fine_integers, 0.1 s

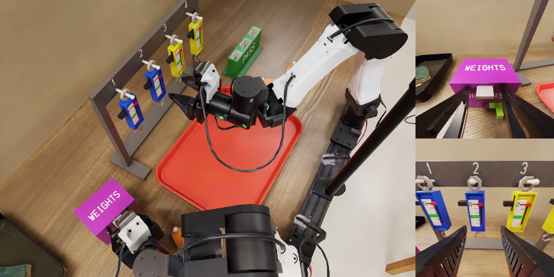R 417 37 224, 100 4 -1, 4 -100 1, 56. L 382 353 91, 96 -19 -20, -20 -98 0, 53. Camera 110 415 794, 26 -44 -86, -86 -51 0
41723,3692,22363,-22138,-561,-21900,5625,38242,35272,9054,23317,-2366,19039,5265

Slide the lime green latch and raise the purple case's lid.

41080,-820,22334,-22179,-357,-21996,5750,38209,35329,8902,23345,-2269,18989,5308
